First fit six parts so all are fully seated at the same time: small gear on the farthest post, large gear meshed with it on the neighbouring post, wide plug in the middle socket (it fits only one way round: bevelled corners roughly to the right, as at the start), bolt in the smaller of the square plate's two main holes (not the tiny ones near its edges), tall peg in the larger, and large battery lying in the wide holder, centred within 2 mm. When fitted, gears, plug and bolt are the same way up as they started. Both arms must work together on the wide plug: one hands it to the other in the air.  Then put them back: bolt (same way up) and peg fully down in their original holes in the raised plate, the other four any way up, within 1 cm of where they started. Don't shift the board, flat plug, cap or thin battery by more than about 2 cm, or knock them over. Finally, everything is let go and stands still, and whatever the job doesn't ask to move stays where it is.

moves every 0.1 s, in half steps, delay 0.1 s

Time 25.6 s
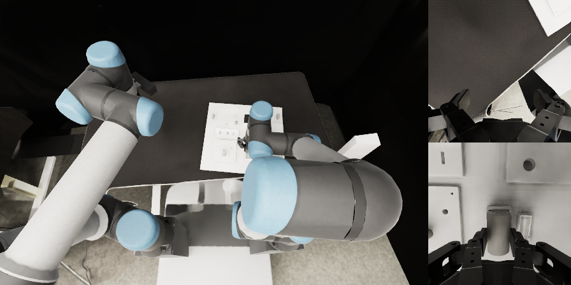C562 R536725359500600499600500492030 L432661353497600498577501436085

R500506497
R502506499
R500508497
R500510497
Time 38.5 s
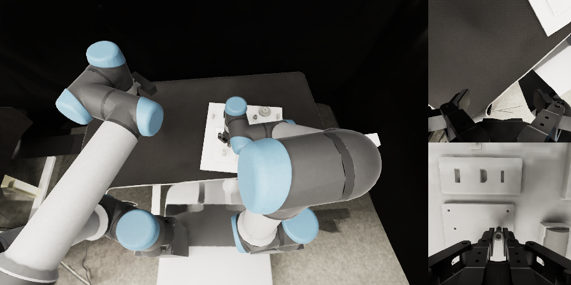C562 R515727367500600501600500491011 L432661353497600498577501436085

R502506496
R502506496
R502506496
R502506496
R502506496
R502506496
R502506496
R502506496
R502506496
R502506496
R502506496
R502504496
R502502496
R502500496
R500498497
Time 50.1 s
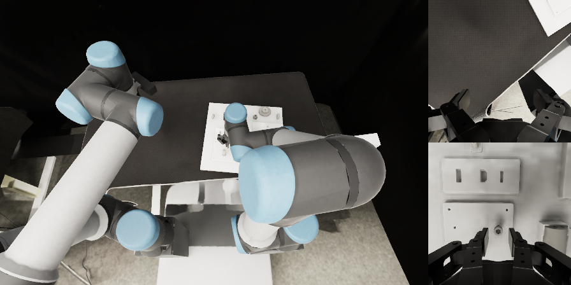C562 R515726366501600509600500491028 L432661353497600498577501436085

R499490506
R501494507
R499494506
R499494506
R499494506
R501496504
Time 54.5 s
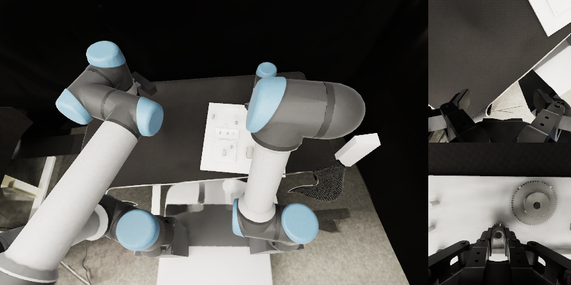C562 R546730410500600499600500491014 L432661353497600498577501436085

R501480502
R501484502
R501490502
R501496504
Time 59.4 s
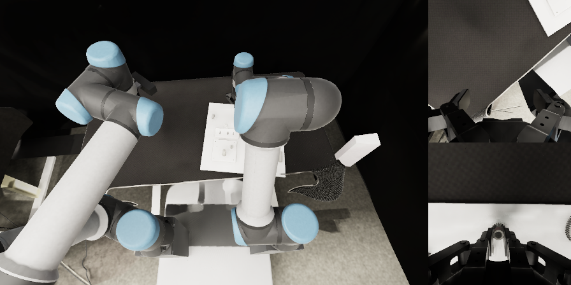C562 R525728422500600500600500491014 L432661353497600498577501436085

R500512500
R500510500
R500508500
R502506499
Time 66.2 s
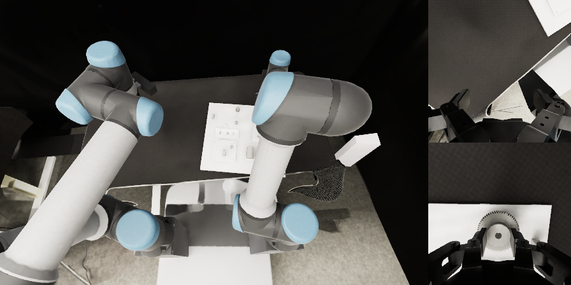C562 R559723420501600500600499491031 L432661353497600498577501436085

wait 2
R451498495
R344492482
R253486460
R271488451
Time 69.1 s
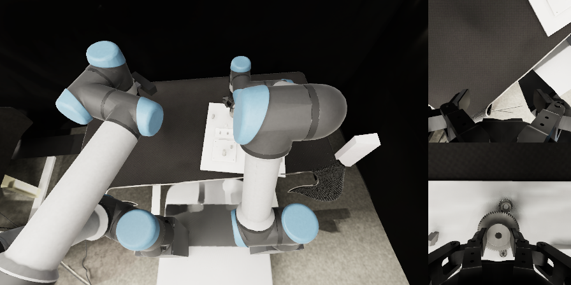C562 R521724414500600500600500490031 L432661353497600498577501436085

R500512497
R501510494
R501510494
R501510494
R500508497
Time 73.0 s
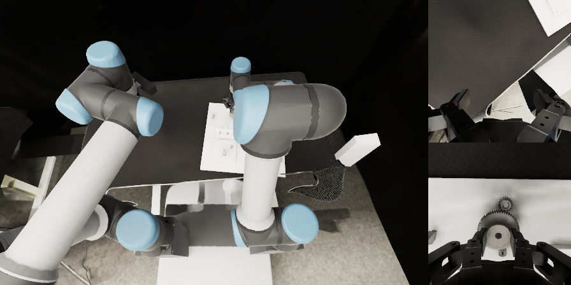C562 R521725413500600500600500491031 L432661353497600498577501436085

R500502500
R500504500
R500504500
R500504500
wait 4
R500502500
R500504500
hold
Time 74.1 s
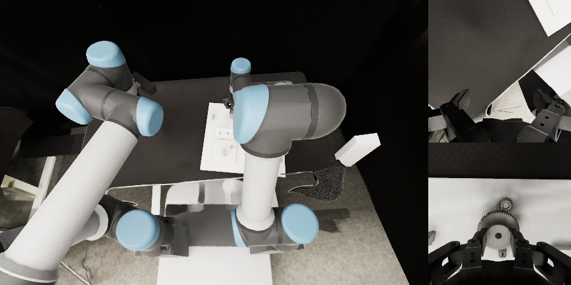C562 R521726413500600500600500491031 L432661353497600498577501436085

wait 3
R500506500
R500512500
R500518500
R501518502
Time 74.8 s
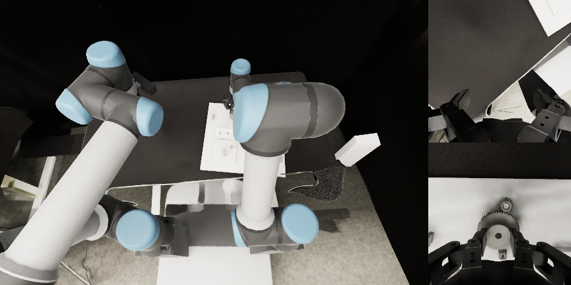C562 R521728413500600500600500491031 L432661353497600498577501436085

R501514502
R500510500
R500506500
R500504500
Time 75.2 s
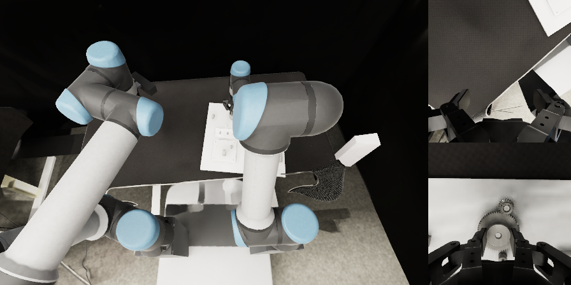C562 R521730414500600500600500491031 L432661353497600498577501436085

R500504497
hold
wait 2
R500502497499500498514
R500502497499500498512
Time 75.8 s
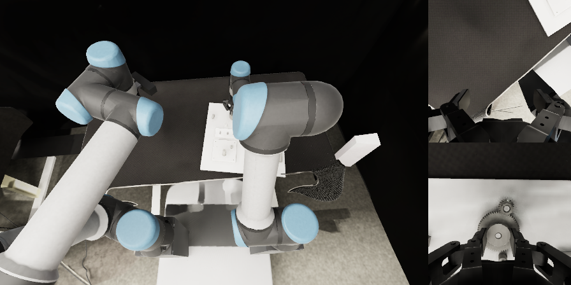C562 R521730414500600500600500491031 L432661353497600498577501436085

R500502497499500498512
R499502498498500501507
R500490500
R500476500
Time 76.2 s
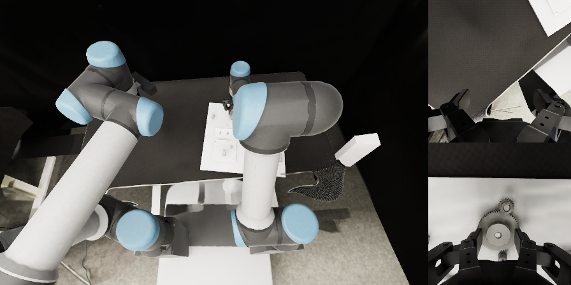C562 R521730413500600500600499491043 L432661353497600498577501436085

R501464502
R501462504
R499462506
R501460507
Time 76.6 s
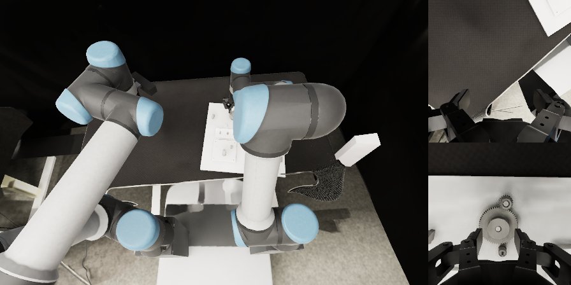C562 R521726412500600499600500491043 L432661353497600498577501436085

R501458507
R499460506
R499472506
R499482506
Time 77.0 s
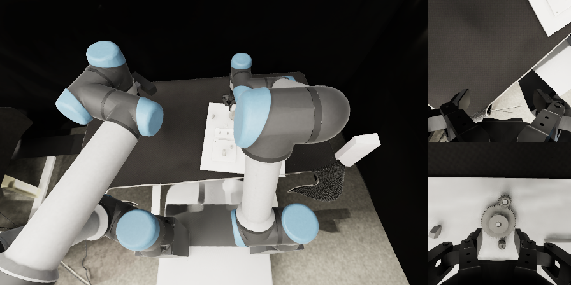C562 R521720413500600499600500491043 L432661353497600498577501436085

R499490506
R499490506
R501494504
R500496503
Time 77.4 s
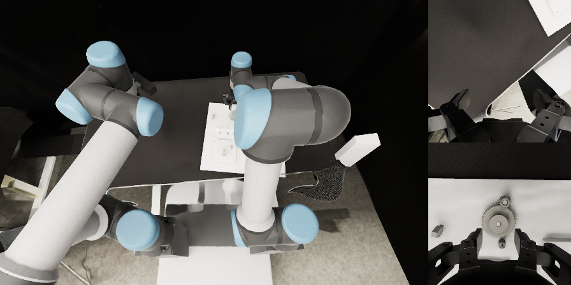C562 R521719413500600499600500491043 L432661353497600498577501436085

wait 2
R502500503
R509504505506500501500
R519510511510502503500
R532518515514502505500
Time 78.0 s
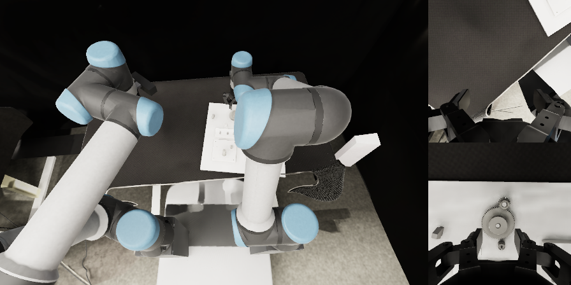C562 R522719414500600502600500491043 L432661353497600498577501436085

R542522518515502506500
R552526518518502506500
R559526517522504506500
R566526517525504506500
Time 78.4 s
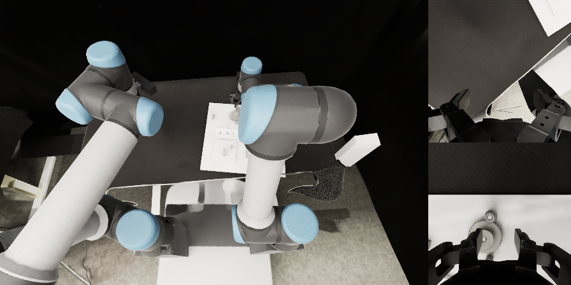C562 R530722418497599513599505490043 L432661353497600498577501436085

R571524513528504506500
R576520506529502505500
R578514500531502501500
R579508494532502498500
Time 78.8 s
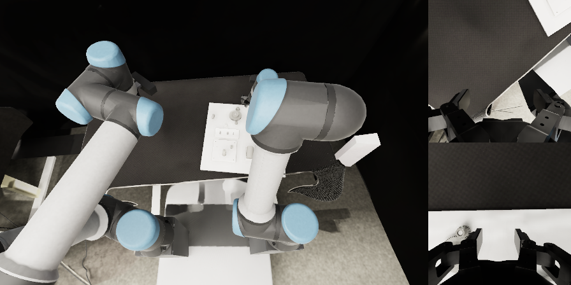C562 R543724421494595532599510489043 L432661353497600498577501436085

R579502487532504498500
R576496481532502495500
R573490473531502494500
R567484468531502491500
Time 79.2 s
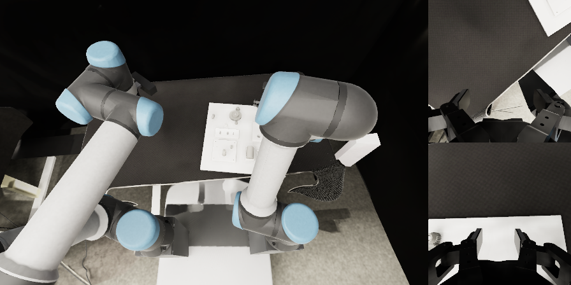C562 R557723419497586552599510490043 L432661353497600498577501436085

R560480463529502492500
R552476462527502489500
R546476461523502490500
R537476463520502490500
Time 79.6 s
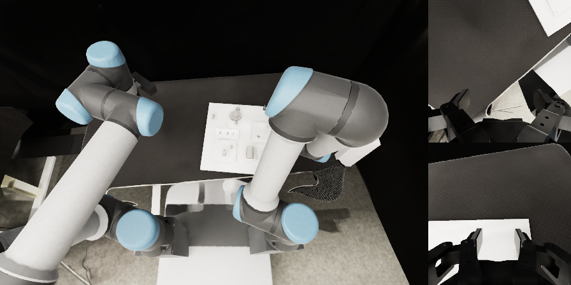C562 R568718414503574567599505490043 L432661353497600498577501436085

R531478465517502492500
R523482472514502492500
R517488476509500493500
R510494484505500496500
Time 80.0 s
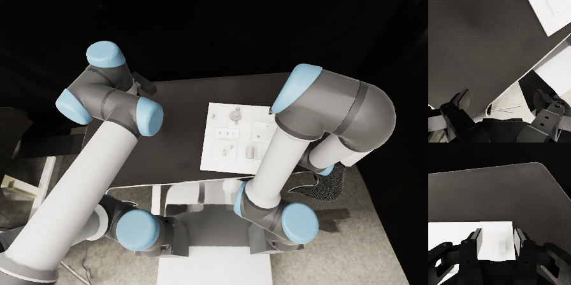C562 R573713408508565575599500489043 L432661353497600498577501436085

R503502490
R499504496
R499504496
R499504496
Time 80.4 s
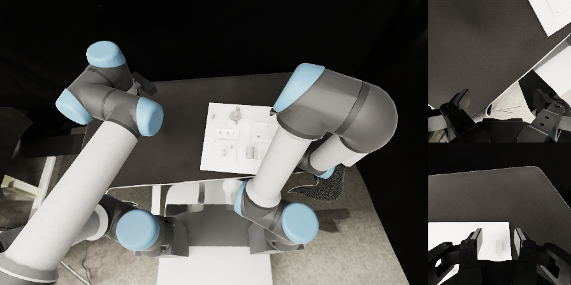C562 R574712407509564576599500489043 L432661353497600498577501436085

R499506496
R499504498
hold
hold
hold
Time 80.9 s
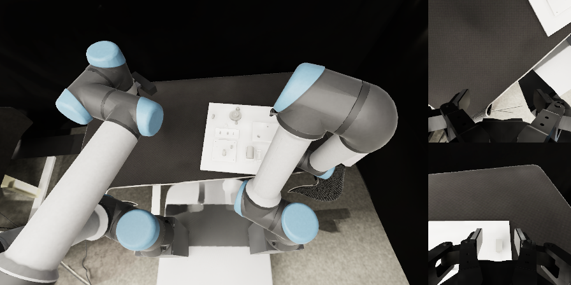C562 R574712407509564576599500489043 L432661353497600498577501436085

hold
R501512502
R502538503
R502570503
R503590500500498500500
R500588497
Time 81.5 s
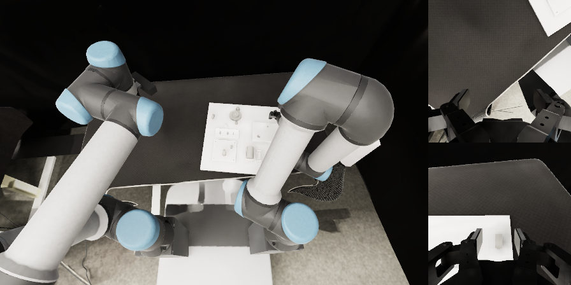C562 R574721407508565576599500489043 L432661353497600498577501436085

R500564497
R502530499
R503508500
hold
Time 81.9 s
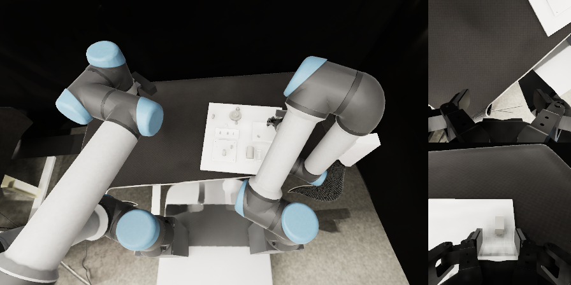C562 R574731406508565576599500490043 L432661353497600498577501436085

hold
hold
R501500502502498499460
R501500502502498499460
R500500500500500500460
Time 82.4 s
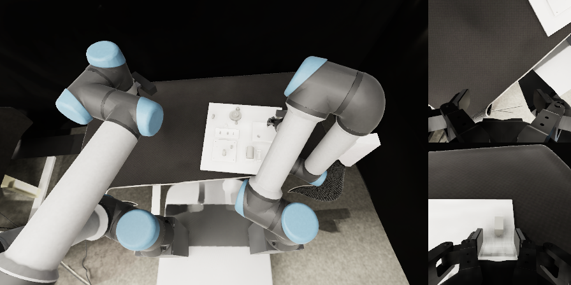C562 R574731406508564576600500490034 L432661353497600498577501436085

R500500500500500500473
R500498500500500500488
R498498501500500500489
R500500500500500500489
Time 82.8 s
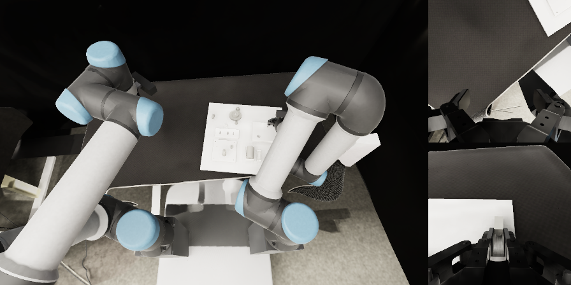C562 R574731406508564576600500490011 L432661353497600498577501436085

R500500500500500500489
R500494500
R498490501
R500480503
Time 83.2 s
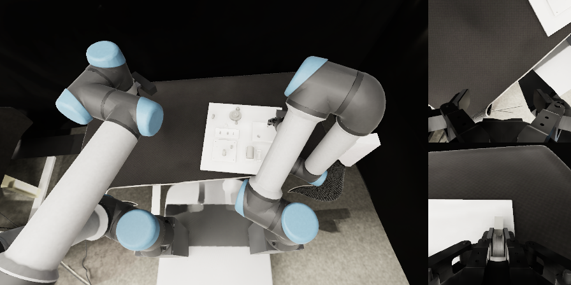C562 R575730407508564576600500490011 L432661353497600498577501436085

R498472501
R500470500
R499482498
R499494498
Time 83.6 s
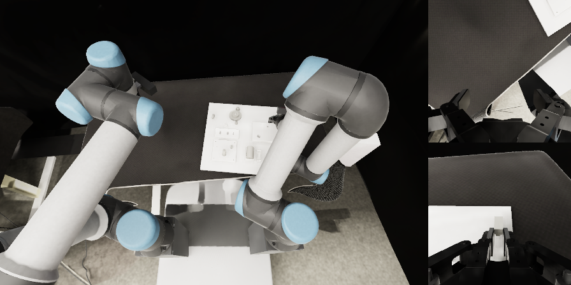C562 R575726407508564576600500490011 L432661353497600498577501436085

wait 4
R494500502500498500490
R482502509497490500490
R464504518494478499490
R443506527492466496490
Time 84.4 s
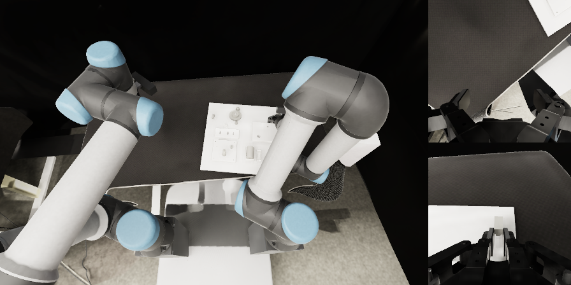C562 R572726408503566575600499496011 L432661353497600498577501436085

R425504534492458496490
R409500536492450496490
R396494536493444498490
R384486530495438497490
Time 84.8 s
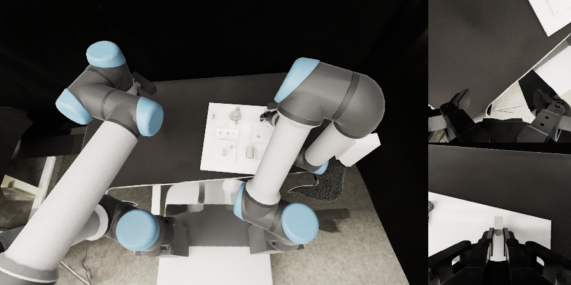C562 R558727413486570570598498521011 L432661353497600498577501436085

R377478525497436500490
R374468517498436501490
R372460511501438504490
R376454503504440505490
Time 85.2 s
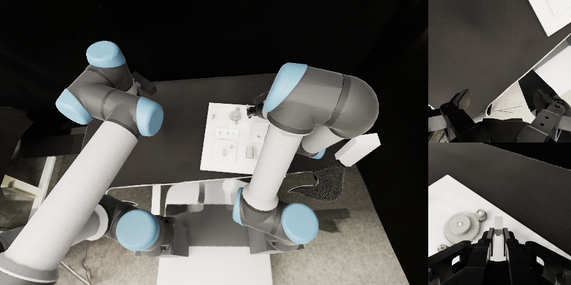C562 R536723417460571557582500558011 L432661353497600498577501436085

R384450497505444506490
R395448493505450506490
R407448491506456508490
R424452491506464508490
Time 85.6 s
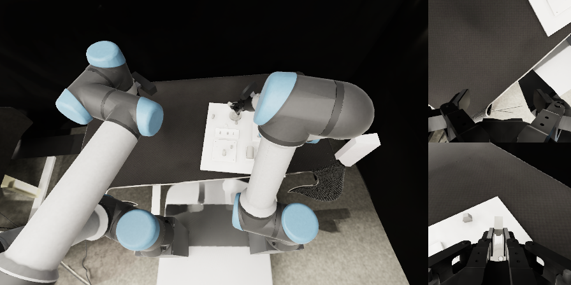C562 R515715416440568541557501582011 L432661353497600498577501436085

R443462492507474505490
R465474494504486502490
R484488500503494500490
R497494502
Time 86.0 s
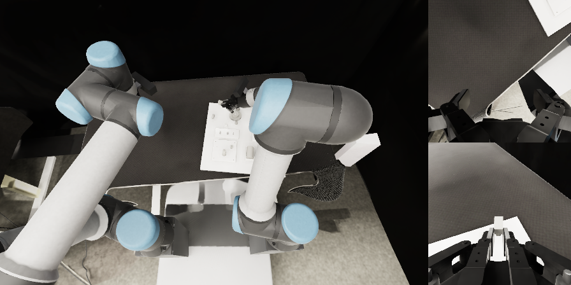C562 R505709414432565533544500590011 L432661353497600498577501436085

R500496503
R500498503
R500498503
R500498503
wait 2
L501500502
L505500506500496500500
L511500517500490500500
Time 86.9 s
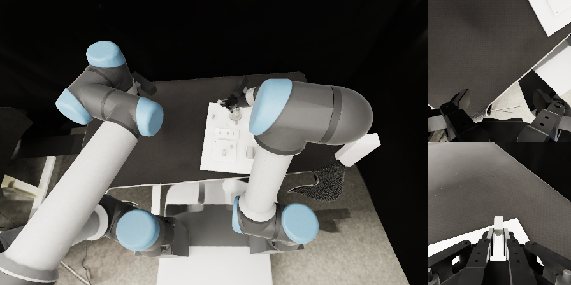C562 R505709414432565533544500590011 L432661353497600498577501437085

L518502526500482500500
L524502534502476499500
L530504542503472500500
L537504550503468500500
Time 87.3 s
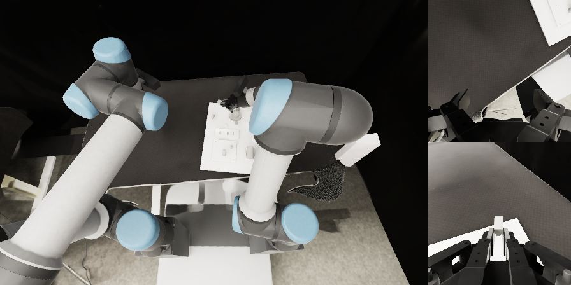C562 R505709414432565533544500590011 L435662359497600498586501448085

L542506556503464500500
L545508561502460499500
L550512565502458499500
L556516568502454499500
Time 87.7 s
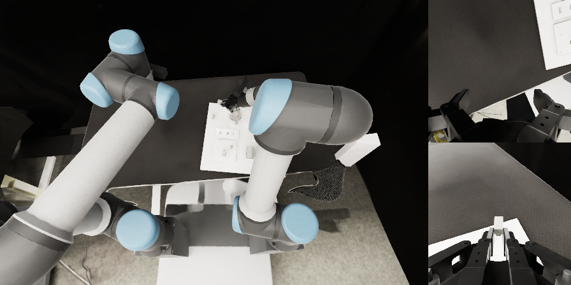C562 R505709414432565533544500590011 L442664368498600498595502467085

L561520572503452500500
L565524574503448500500
L568528574503448500500
L569532573502446499500
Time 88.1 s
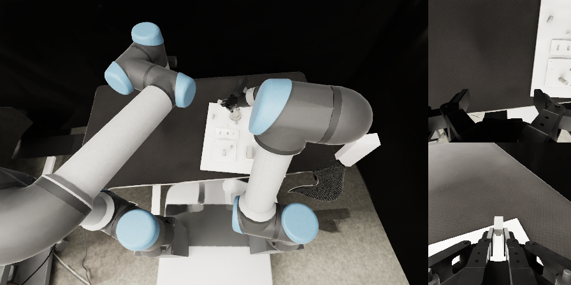C562 R505709414432565533544500590011 L455668382498600499600502503085

L571538571502446499500
L574542569502446499500
L576544568502446499500
L576546565502448499500
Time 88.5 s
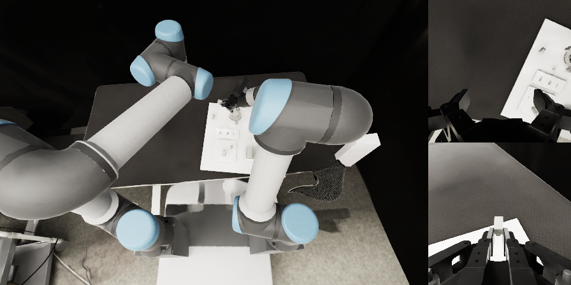C562 R505709414432565533544500590011 L466675394499600499594501533085

L574548562500448500500
L573550557500450500500
L571552551502452499500
L567552547502456499500
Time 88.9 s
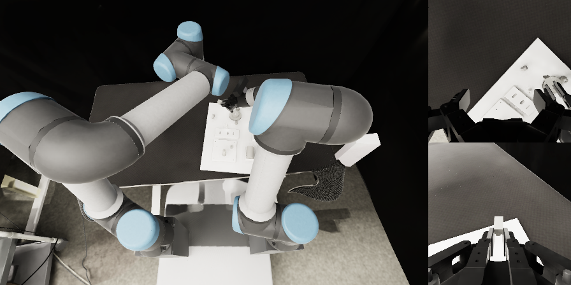C562 R505709414432565533544500590011 L479684405499600499579501562085

L563550542502458499500
L558548538500460500500
L553546532500464500500
L548542529499470498500
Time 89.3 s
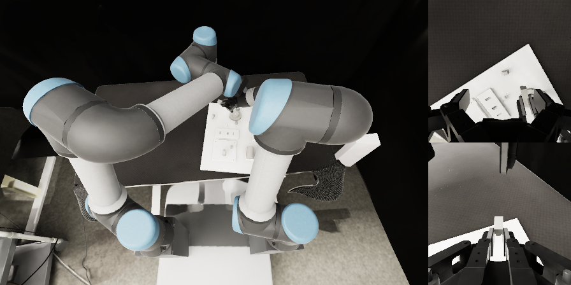C562 R505709414432565533544500590011 L491694413499600500557501582085

L541536524500474497500
L535528519502478499500
L525520513500484500500
L516512508500492500500
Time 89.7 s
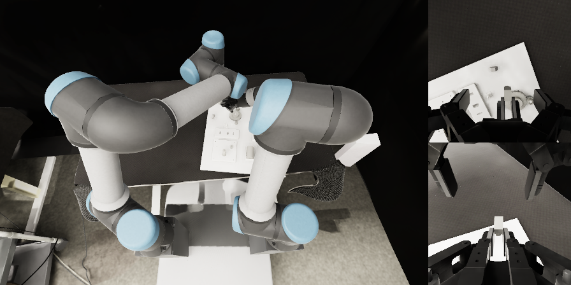C562 R505709414432565533544500590011 L497699416500600500546500589085

L508506504
L504502502
hold
hold
